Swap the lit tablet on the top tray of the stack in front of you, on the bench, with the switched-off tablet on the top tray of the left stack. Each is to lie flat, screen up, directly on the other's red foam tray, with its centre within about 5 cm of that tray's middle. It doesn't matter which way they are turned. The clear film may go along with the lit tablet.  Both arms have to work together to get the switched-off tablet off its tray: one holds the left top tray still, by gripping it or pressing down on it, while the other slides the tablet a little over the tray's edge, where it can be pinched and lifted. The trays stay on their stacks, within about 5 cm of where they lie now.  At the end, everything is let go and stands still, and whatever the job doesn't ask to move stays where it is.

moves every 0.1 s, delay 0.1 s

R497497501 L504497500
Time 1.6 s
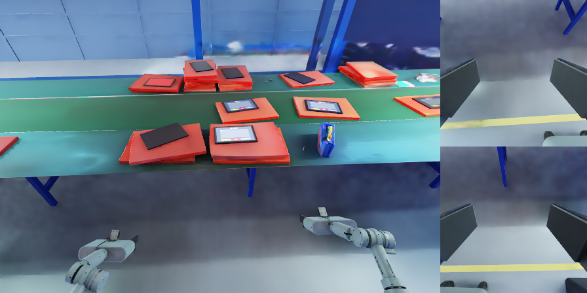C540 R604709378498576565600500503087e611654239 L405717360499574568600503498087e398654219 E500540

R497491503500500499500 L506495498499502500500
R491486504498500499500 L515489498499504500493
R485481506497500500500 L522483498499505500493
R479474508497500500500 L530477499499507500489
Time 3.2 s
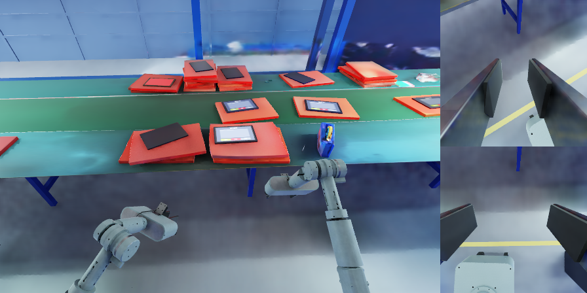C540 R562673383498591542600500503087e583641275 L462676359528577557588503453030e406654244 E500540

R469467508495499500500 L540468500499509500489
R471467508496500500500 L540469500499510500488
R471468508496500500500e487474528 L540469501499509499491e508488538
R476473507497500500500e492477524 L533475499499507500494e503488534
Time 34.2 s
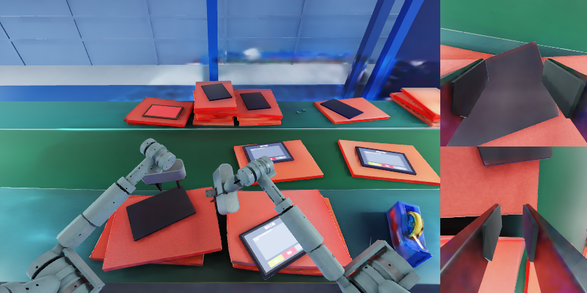C540 R491673379469585542482451585023e574633286 L447672391498595532599497516067e405626296 E500540

R491507503505490498495e495502495 L490506505497493500505
R491507503504491498500 L489505505497492500500
R491507503504491498495 L490505505498493500500
R490506503504490498495 L490506505498493500500
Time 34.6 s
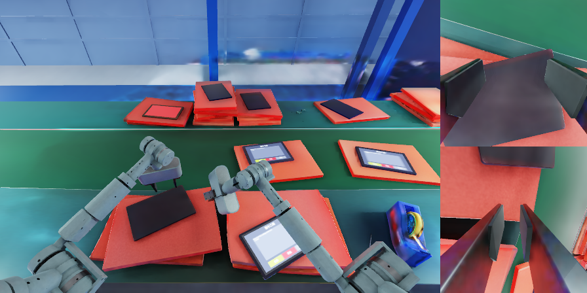C540 R488676381465583543469446578017e574633285 L441675394494596527596498527073e405624298 E500540

R491507504504491498494 L490506505498493500507
R492506504505491498495 L490505505498493500507e495492507
R495504502503495499500 L494502503499496500500e494494506
R496504502502496499500e495501497 L494502503499497500500
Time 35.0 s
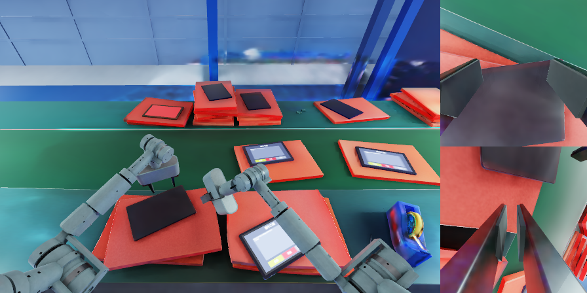C540 R483679382461581543457442569011e574633286 L438678396492597524593499537080e406621301 E500540

R494504503503493499500e494500497 L492504504499495500500
R493504502503494499500 L494503504499495500500
R494504502502495499500 L494503503499496500506
R494503502502495499500 L494503503499496500506
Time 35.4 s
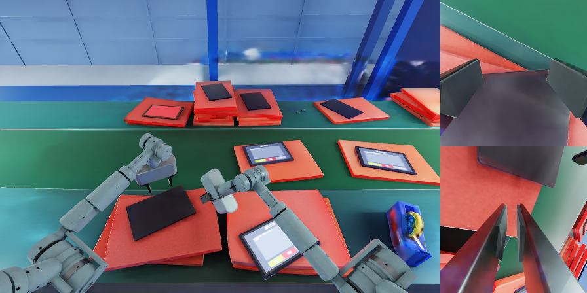C540 R481681383459580543450441563010e573632286 L434680397490597521590500543084e405619302 E500540

R496504502502496499500 L495503502499496500500
R496502502502496499500 L495502502499497500500e495494505
R496502501502497499500 L496502503e494494505
R496502501e494501496 L496502503500499500500
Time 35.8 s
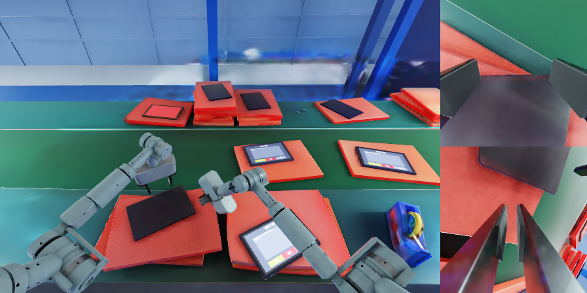C540 R480682384458580543446440559010e572632286 L433681398490598519588500547085e405617304 E500540

R496503501501498500500e493501496 L496503502
R496502501 L497502501499499500500
R497502501 L497501501
R497502501501499500500 L497501502500499500500
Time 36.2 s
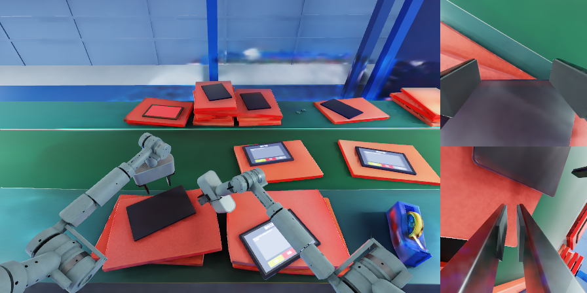C540 R478683385457579543445439557010e570632286 L431682399489598519588501548085e404616304 E500540

R498501501 L498502501
R499501501 L498501501
R498501501 L497501501
R497502501 L498502501
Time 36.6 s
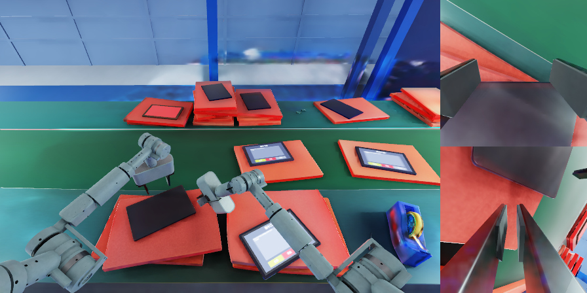C540 R478684385457579543445439557010e570631286 L431682399489598519587501549085e404616305 E500540

R497501501 L498502501
R498501500 L497501501e494497502
R498501501 L498501501e494497502
R498502501 L497501501
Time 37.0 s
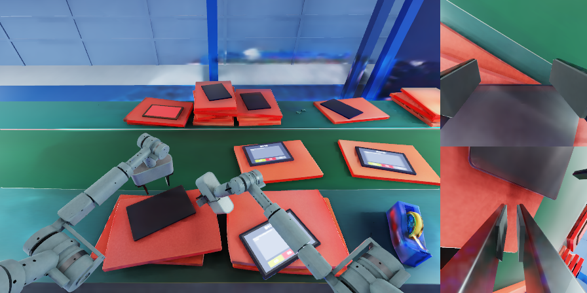C540 R477685385457579543445439557010e569631286 L430683399489598519587500549085e403616305 E500540

R497502501 L498502501
R497501501 L498502501
L498501501
Re495501497
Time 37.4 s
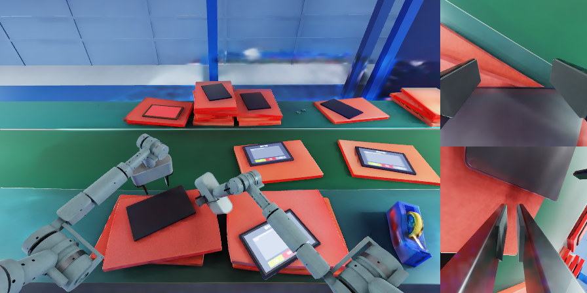C540 R476685386457579543445439557010e568631286 L429684400489598519587500549085e402616305 E500540

Re496501497
hold
hold
hold
